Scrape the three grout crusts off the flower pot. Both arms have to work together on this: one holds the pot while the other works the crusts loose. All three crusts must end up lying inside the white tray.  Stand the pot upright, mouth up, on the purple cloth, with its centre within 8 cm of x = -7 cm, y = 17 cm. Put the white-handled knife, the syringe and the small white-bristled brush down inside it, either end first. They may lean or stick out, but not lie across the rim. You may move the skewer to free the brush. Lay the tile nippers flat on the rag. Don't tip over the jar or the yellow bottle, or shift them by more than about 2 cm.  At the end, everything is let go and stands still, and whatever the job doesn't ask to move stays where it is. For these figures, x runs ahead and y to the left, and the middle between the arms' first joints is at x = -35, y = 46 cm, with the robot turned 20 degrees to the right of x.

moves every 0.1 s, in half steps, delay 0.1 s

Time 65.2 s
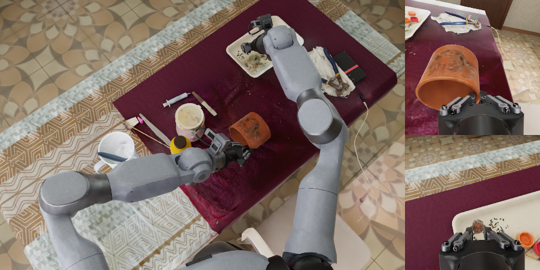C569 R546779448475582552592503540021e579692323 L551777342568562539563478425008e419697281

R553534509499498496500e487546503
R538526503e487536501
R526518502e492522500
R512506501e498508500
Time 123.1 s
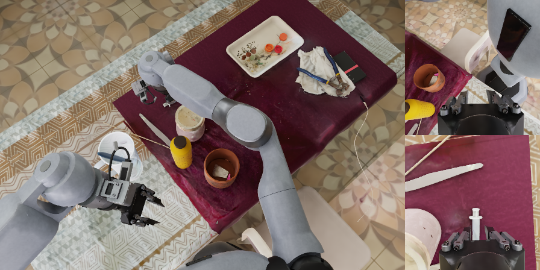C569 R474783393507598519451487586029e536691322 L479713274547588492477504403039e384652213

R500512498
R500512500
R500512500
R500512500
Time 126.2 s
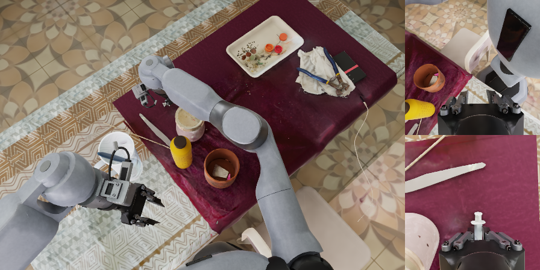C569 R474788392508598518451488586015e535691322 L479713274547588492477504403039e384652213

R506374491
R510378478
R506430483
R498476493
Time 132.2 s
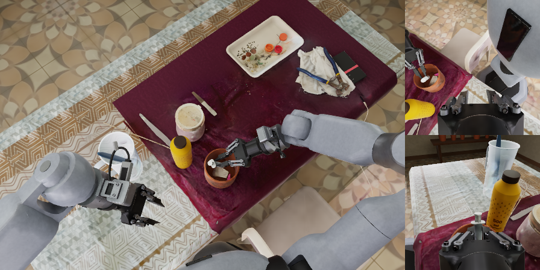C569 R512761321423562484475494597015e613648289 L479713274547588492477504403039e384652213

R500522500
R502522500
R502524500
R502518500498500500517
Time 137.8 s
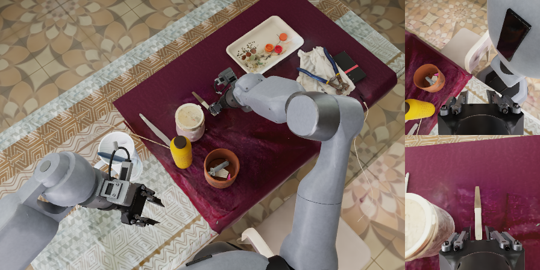C569 R512785383465591523574512566031e566649312 L479713274547588492477504403039e384652213

R497510503
R497510503
R499508504
R499508504
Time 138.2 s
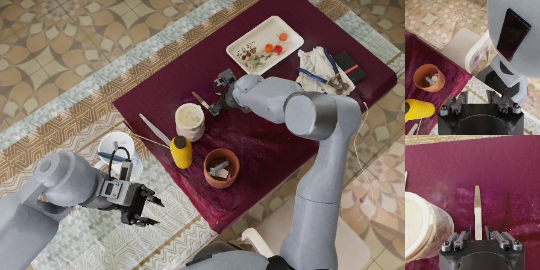C569 R511787383465591523574512566031e566650313 L479713274547588492477504403039e384652213

R497508503
R498506501e509508504
R498506501e512508503
R500506500
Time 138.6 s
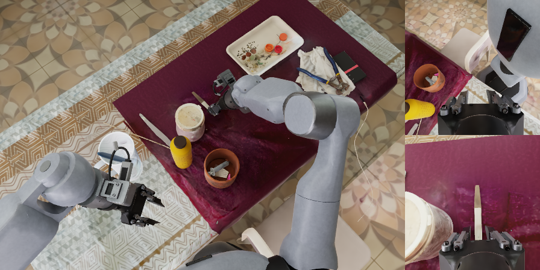C569 R511788384465591523574512567031e566651314 L479713274547588492477504403039e384652213

R500506500
R502506500
R501508502
R501508502
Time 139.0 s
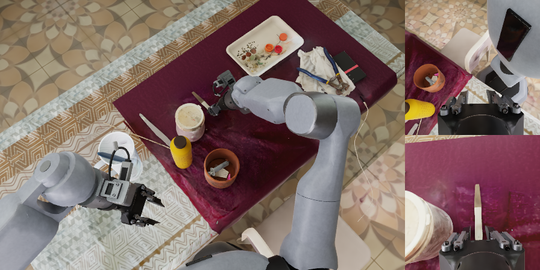C569 R511789384465591523574512566031e567652314 L479713274547588492477504403039e384652213

R500500500
R500500500
hold
hold
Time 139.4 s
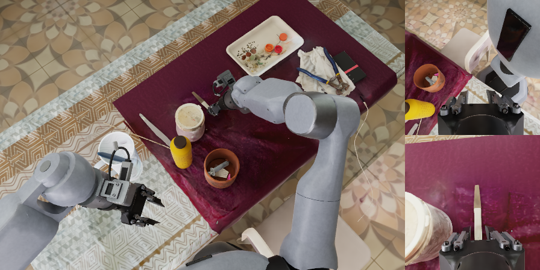C569 R511789384465591524574512566031e567653314 L479713274547588492477504403039e384652213

hold
R500498500
R500498500500500500468
R500498500500500500468
R500498500500500500479
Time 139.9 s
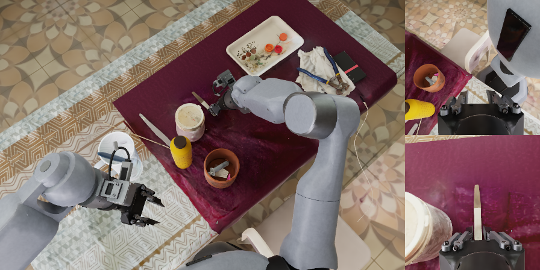C569 R511789384465591523574512566017e566652314 L479713274547588492477504403039e384652213

R500498500500500500487
R500498500500500500487
R500500500500500500487
R503478503
R508456508
R508464510
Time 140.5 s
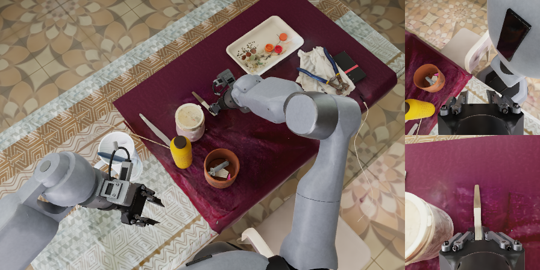C569 R511787384465591523574512567014e567651314 L479713274547588492477504403039e384652213

R507488506
R506502500
R504502501
R504502501
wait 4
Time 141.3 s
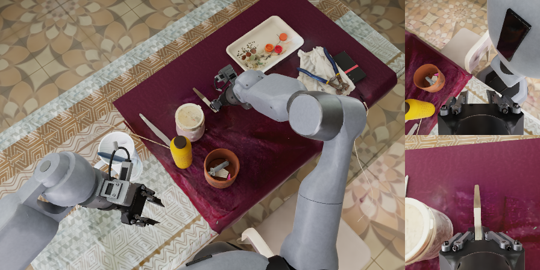C569 R512783385465591523574512566014e568648311 L479713274547588492477504403039e384652213

hold
R514454493499492498490
R530408487497484495490
R537386485498474491490
R538402472495468488490
R537414468493466486490e481450460
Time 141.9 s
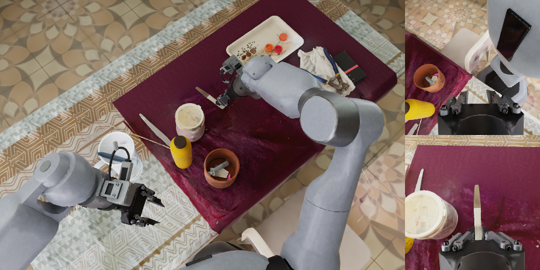C569 R518768380467593514563511577014e570640305 L479713274547588492477504403039e384652213

R536420470495464486490e472454462
R539424469495464486490
R539424469493466486490
R535422468495464486490
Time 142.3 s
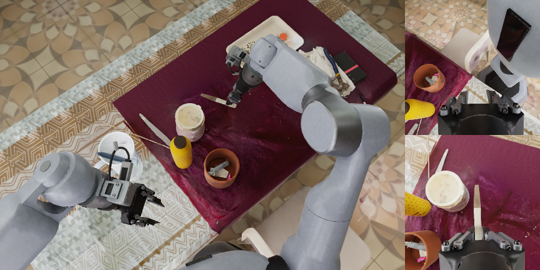C569 R526753372474597500542511590014e567632298 L479713274547588492477504403039e384652213

R533422469495464486490
R520454485498480493490
R504482501
hold
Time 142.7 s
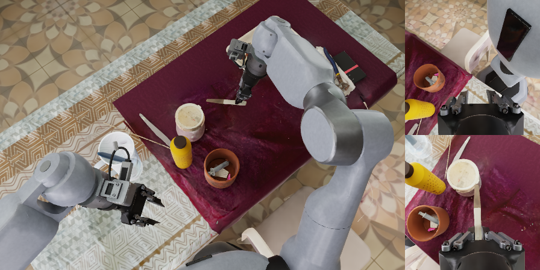C569 R531741367481598493525511596014e565628294 L479713274547588492477504403039e384652213

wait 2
R498500493500498498490e499498498
R494504476499490496490e500494492
R488506451498480491490e501490486
R483508430497468487490e505484481
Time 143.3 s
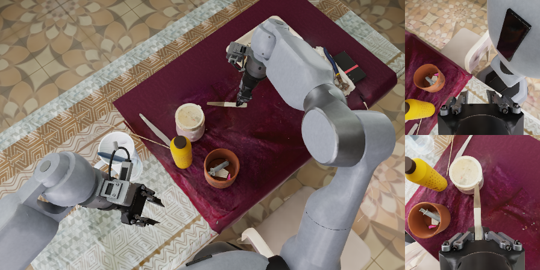C569 R532742364484598492521511597014e566627293 L479713274547588492477504403039e384652213

R480508415499460481490e506482475
R481506402499452479490e508478469
R484502399504442476490e509476465
R489498404507436473490e510476461
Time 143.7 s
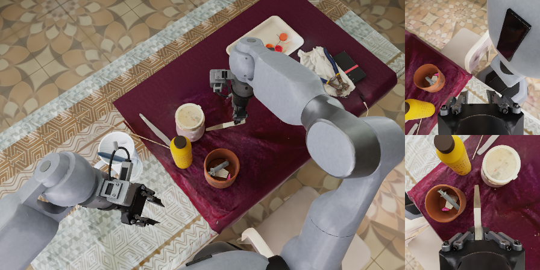C569 R530743348502600490493510599014e567623287 L479713274547588492477504403039e384652213

R489492413511432472490e510476459
R492486424517428473490e513476456
R493480438521428472490e514476454
R491474452523428473490e513480458
